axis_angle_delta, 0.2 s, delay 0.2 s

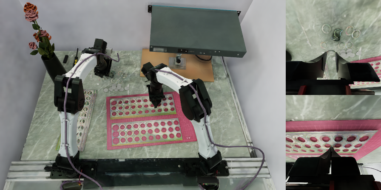R 331 -86 20, -1 -1 -100, 9 -100 1, 0. L 506 199 55, 40 -8 -91, -18 -98 0, 30. Camera -170 6 949, 52 -2 -85, -2 -100 1

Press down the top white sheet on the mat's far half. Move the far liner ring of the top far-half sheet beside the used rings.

right position: -0.2 -0.1 -0.3; rotation: 0.34 0.68 0.65 0.4
left position: 8.0 2.2 1.6; rotation: -0.13 -0.97 0.20 15.3; gripper: 2.0
